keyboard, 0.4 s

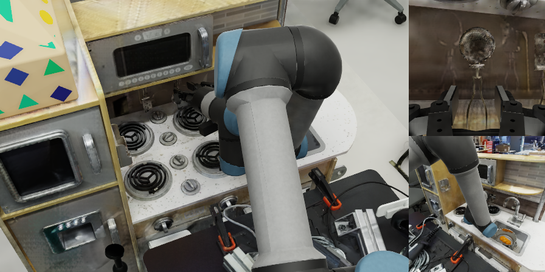R -57 912 996, -51 37 78, -84 0 -55, 36. Camera 1121, 0 75 67, 100 0 0

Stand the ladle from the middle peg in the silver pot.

> a9 f9 w15 i1 j1
